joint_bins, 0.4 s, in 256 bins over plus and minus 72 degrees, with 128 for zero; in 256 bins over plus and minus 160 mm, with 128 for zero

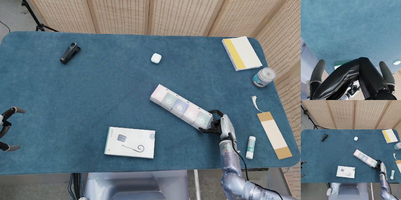R joints 15 -98 21 -92 -39 68 -10, 392 -274 29, 48 76 -44, 85 -53 0, 76, tips -31 85 124, -41 151 132, -40 74 83, -54 73 72, -70 70 65. L joints -9 -60 0 -96 86 73 -5, 301 396 152, 21 -57 -79, 97 0 25, 101, tips 24 71 132, 33 163 131, 38 77 89, 45 79 65, 59 73 55. Camera 150 17 748, 42 -7 -91, 1 -100 8

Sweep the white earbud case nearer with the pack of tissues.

128 128 128 128 127 127 129 53 129 132 125 128 124 128 128 128 128 128 128 128 128 128 128 128 128 128 128 128 128 128 255 128 128 128 128 128 128 128 128 128 128 128 128 128 128 128
